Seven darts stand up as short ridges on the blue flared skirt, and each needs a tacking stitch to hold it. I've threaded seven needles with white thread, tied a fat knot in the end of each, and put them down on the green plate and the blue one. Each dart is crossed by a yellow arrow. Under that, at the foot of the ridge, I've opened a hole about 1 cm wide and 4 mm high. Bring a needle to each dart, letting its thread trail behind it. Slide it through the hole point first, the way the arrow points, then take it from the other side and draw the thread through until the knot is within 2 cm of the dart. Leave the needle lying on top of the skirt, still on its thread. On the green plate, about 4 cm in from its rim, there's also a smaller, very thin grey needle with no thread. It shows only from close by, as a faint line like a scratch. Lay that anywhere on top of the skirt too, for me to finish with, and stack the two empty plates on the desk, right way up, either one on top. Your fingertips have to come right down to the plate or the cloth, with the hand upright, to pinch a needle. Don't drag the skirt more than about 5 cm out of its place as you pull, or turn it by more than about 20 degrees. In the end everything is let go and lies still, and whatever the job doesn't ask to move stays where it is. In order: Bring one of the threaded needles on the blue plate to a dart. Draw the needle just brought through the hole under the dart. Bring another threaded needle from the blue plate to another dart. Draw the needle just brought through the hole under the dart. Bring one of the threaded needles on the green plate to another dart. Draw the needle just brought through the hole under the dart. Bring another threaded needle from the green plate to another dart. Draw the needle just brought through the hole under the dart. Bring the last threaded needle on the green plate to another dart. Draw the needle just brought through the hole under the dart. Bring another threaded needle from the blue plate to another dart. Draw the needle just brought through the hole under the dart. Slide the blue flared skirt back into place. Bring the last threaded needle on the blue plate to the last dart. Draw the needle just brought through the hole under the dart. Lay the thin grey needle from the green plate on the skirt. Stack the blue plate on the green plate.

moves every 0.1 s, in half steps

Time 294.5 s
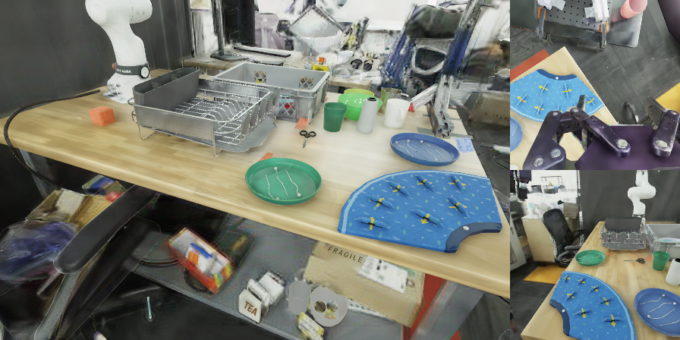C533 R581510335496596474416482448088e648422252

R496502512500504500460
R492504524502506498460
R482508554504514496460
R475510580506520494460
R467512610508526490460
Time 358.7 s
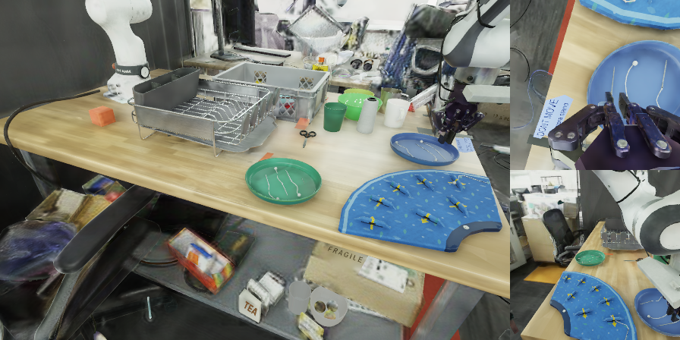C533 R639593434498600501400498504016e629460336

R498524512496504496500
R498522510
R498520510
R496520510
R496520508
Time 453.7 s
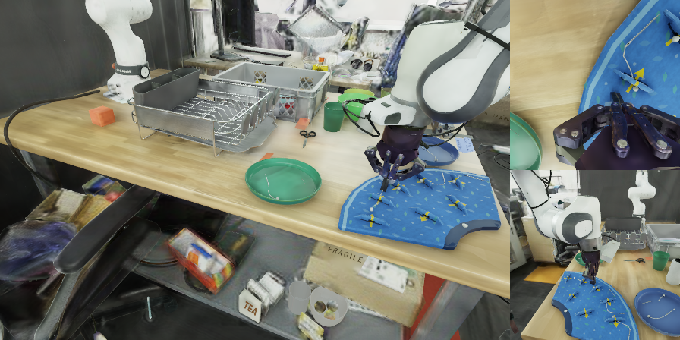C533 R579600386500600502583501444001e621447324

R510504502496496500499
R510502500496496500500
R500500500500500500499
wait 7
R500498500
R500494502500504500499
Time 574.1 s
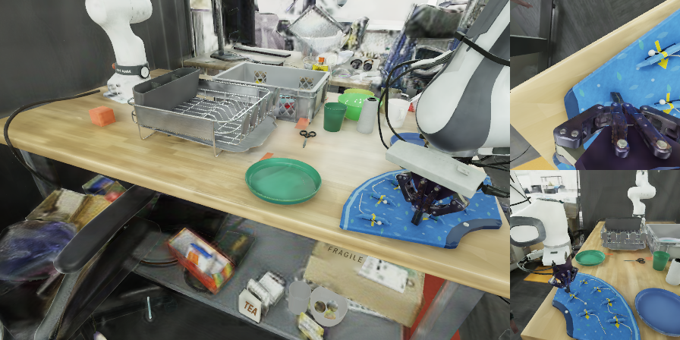C533 R584600358499600500440499580001e600439301

R482510486500516498500
R488510488498512498500
R486510488498510498500
R484508486498510498500
R486508486498508496500
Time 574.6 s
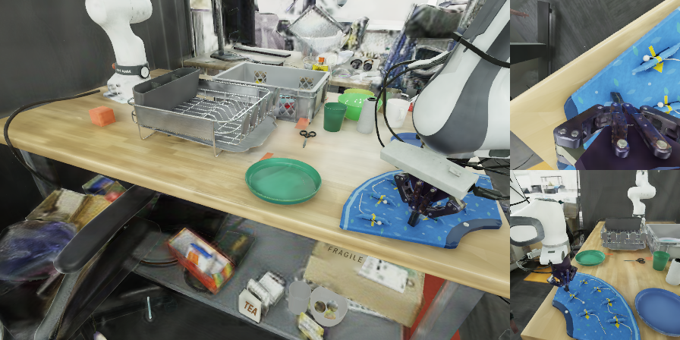C533 R582600357499600501445499583001e599439300

R486508488498506496500
R490508488498504496500
R494508490
R496510492
R498508492
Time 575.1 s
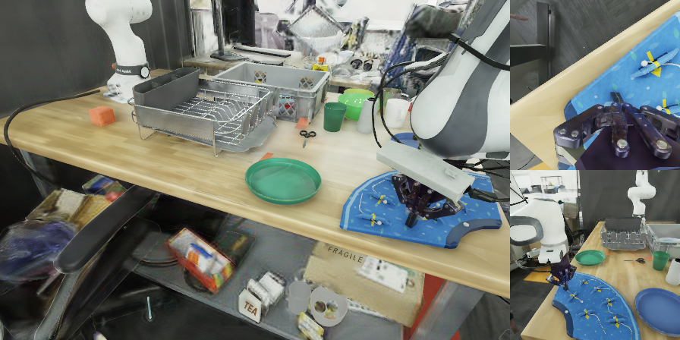C533 R581600356499600501445499584001e598439299

R498508492
R500500500500500500500
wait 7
R500498500
R498494502500502500500
R494494506498510500500
R488492510498516500500
R478492516498528498500
R470494520496536498500
R464498522496544498500
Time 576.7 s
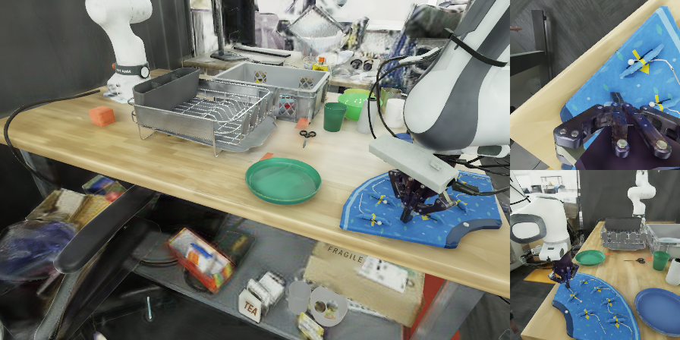C533 R578599359499600501456498590001e596439298

R462500526496548498500
R464502528496550498500
R464502528496548498500
R468502526498542498500
R474500522498538498500
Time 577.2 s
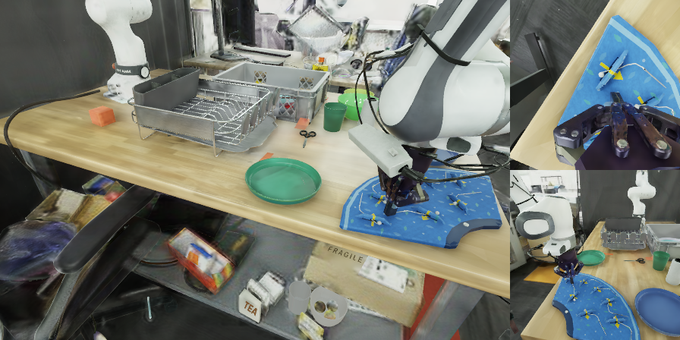C533 R572599364499600501482499598001e592442297

R482500514498528498500
R488500508496518498500
R494498504496512498500
R496498500496508500500
R498496500498506500500
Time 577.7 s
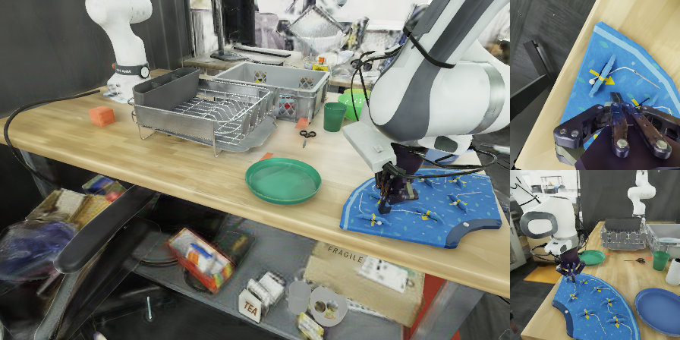C533 R570599365500600501490499599001e590444297

R498496498
R498496498
R498496498
R498496498
R498496498
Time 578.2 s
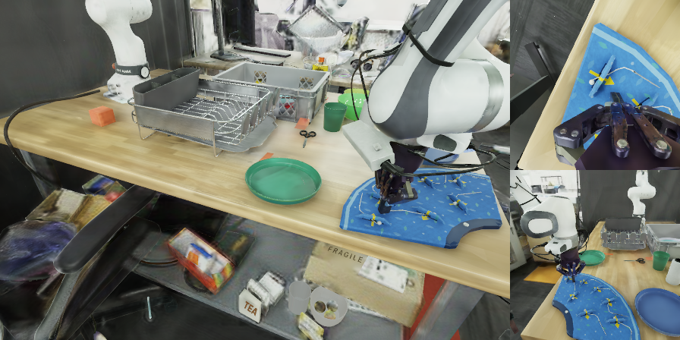C533 R570599365500600500492500600001e589444297

hold
hold
hold
hold
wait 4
R502498500500500500515
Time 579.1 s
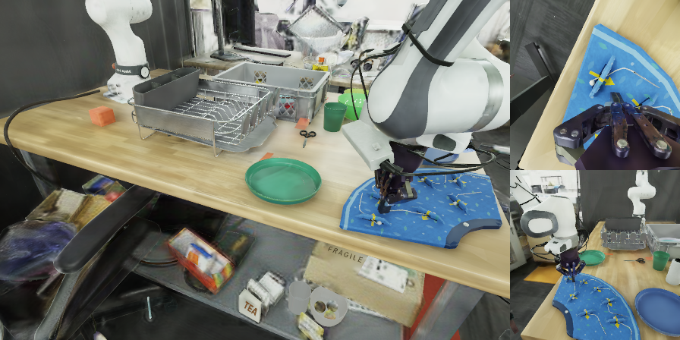C533 R570599365500600500492500600002e589444296

R502498500500500500515
R500492500500498500513
R498484500
R484470510498482500500
R472456520498466500500
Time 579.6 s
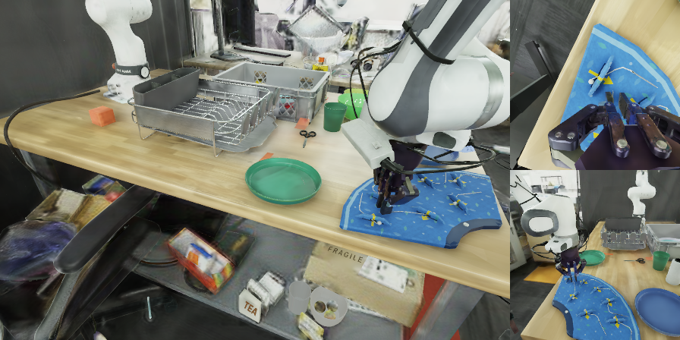C533 R570598366501600500491500600016e589444296

R450450538498440500500
R436450552500420502500
R420466567500400502500
R411482579498386502500
R405496587498374500500
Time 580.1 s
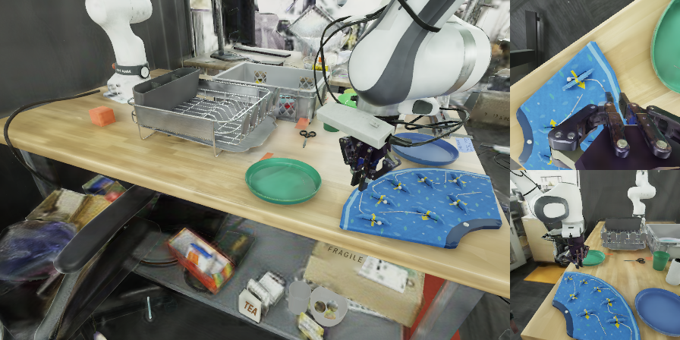C533 R558589374500600500445499584016e591443297

R401510597498368498500
R401522599500370498500
R401530597500374498500
R409536587500388498500
R417538579500398498500
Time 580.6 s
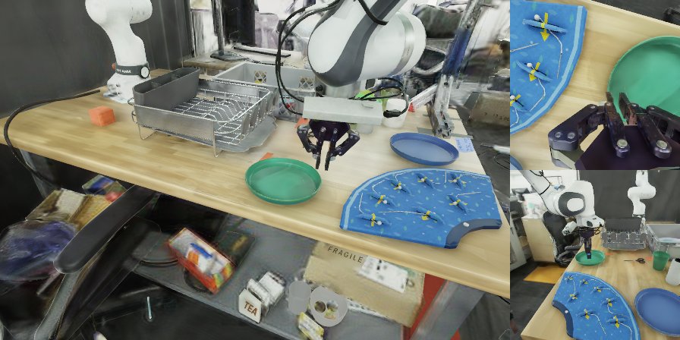C533 R539587390499600500401499514016e589452308

R434542562500422498500
R450544548500440498500
R468544530498462498500
R480544518498478498500
R488538510498488498500
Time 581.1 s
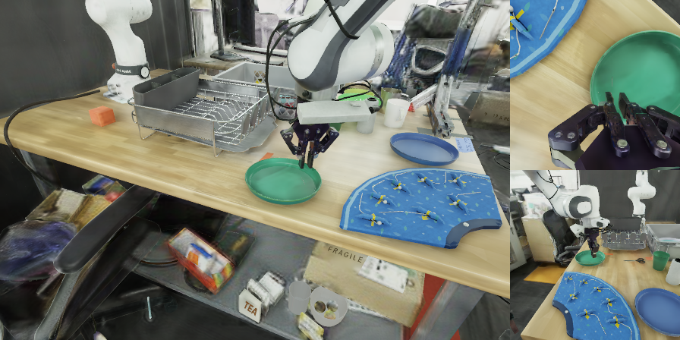C533 R533591397500600500401500485016e587459314

R490532508500492500500
R492526506500492500500
R494520504500494500500
R494518504500494500500
R494518504500494500500
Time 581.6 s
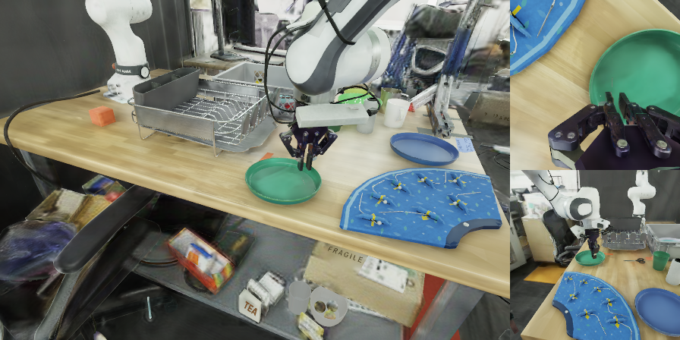C533 R532593397500600500401500484016e587461315

R494518504500494500500
R496518504
R496514504
R498508504
R498502504
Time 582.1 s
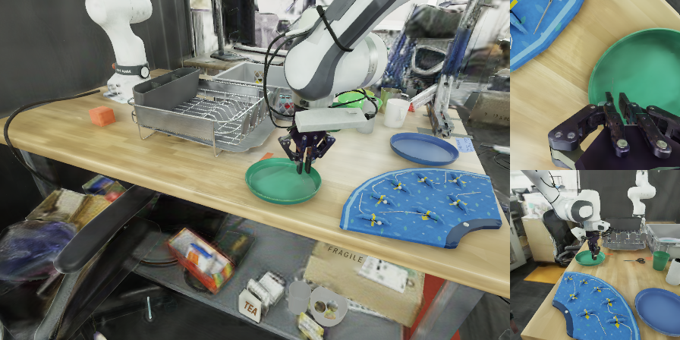C533 R532596397501600499402501482016e587463316

R498498502
R498496500
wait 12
R502500498
R502502498
R502506498
R502510498
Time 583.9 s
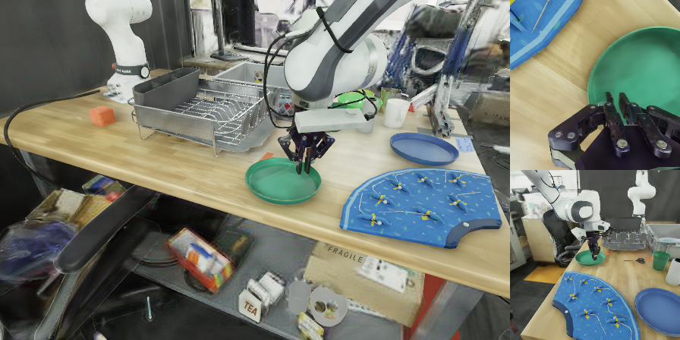C533 R532596398500600500402500482016e586463316

R502516498
R502520498
R502522500
R500524502
R500526504
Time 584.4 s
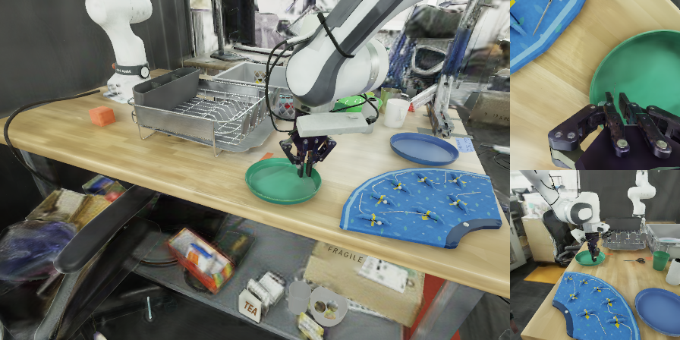C533 R533598397501600500402501482016e586463316

R498526504
R498524504
R496522506
R496518506
R496514506
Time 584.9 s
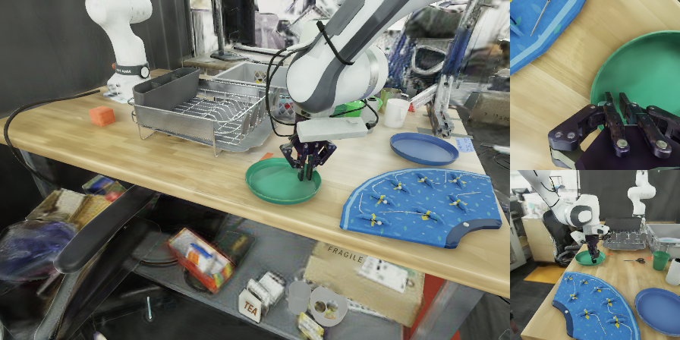C533 R533600396501600500402501482016e586465317

R494512508
R494512508
R494512508
R494510508
R494508508
R494504508
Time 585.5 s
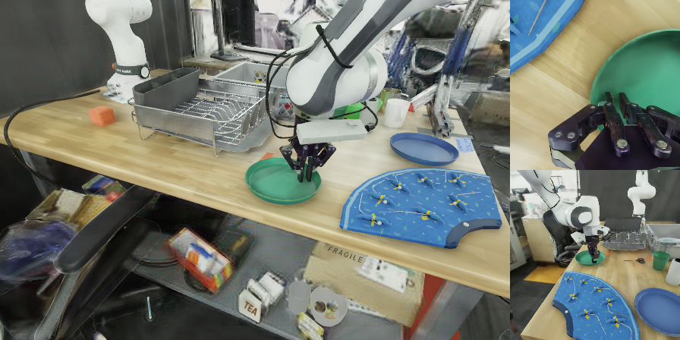C533 R533601397501600500402501482016e586465317

R494502506
R496502502
hold
R500502496
R500502496
R502502494
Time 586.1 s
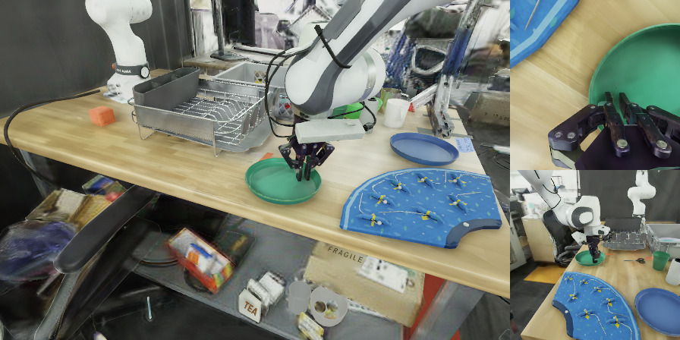C533 R532601398500600501402500482016e586466318

R502502494
R502502494
R502502496
R502502496
R502502496
R502502496
R502502496
R502502496
R502502496
R502502496
R502502496498500500484
R502502498498500500484
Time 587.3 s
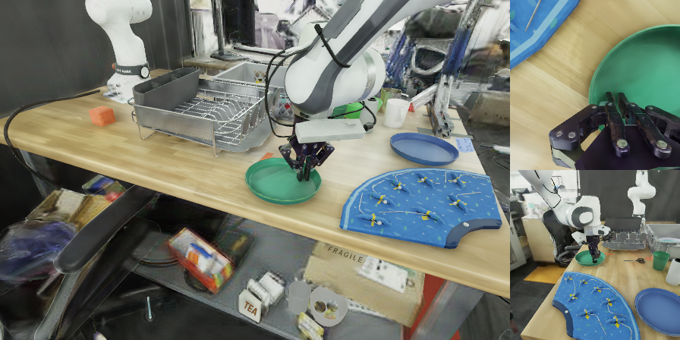C533 R532601398500600500402500482008e586466318

R500502498500500500487
R500500500
R498500500
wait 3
R498492500
R498484500
R502464498
R504446498
R524430490
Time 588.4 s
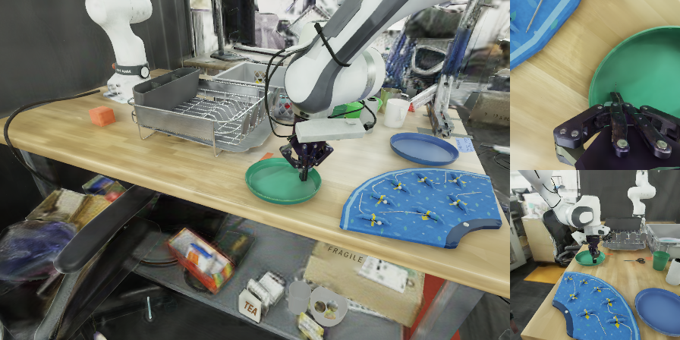C533 R532601397500600500402500482001e586465317

R548418484
R586424469
R616434459
R642448449
R656458443
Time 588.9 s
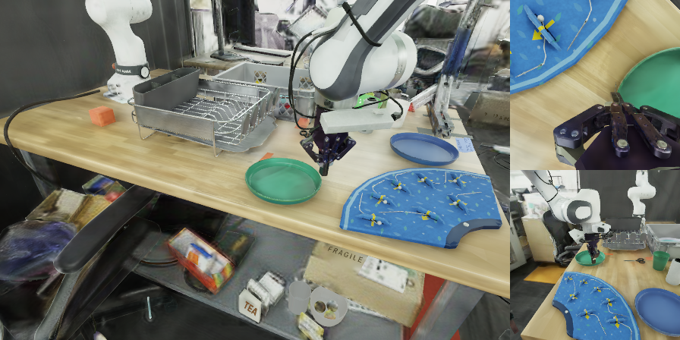C533 R543595394501600499402501482001e591456315

R662462437
R660462435
R646462437
R632462441
R602468453
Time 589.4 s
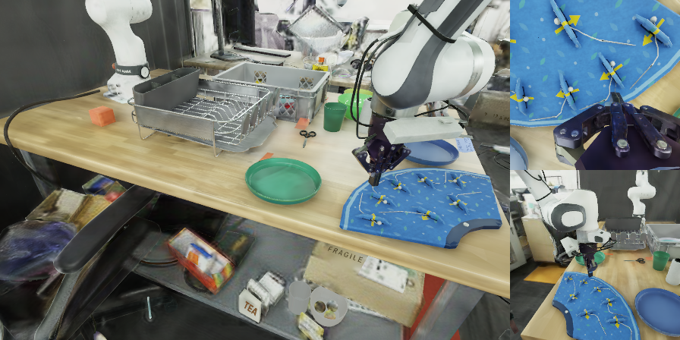C533 R573595384502600498402502482001e602445312

R578474463
R546482478504498504499
R524488488504498504499
R508492496504500504499
R502494502506500504499
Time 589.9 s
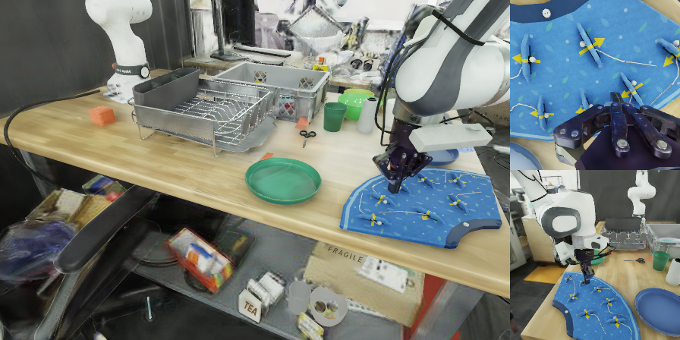C533 R580597379502600497402501481001e605443312

R502498506506500504499
R502502508506500504499
R504502510
R504502510
R504498512
